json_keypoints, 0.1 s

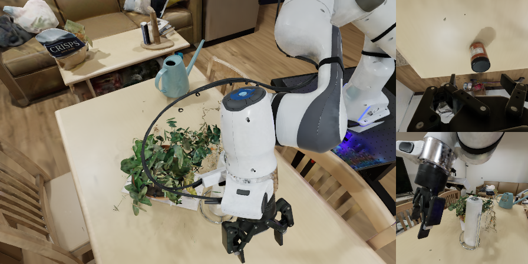R 624 471 255, -7 45 -89, -99 -15 0, 87. Camera 783 587 816, -14 -63 -76, -97 22 -1
{"arm": {"points": [632.3, 417.1, 361.6, 677.0, 478.9, 254.6, 570.9, 463.1, 254.9]}}

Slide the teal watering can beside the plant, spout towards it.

{"arm": {"points": [650.9, 343.2, 401.3, 701.4, 397.7, 292.6, 593.6, 391.2, 293.0]}}
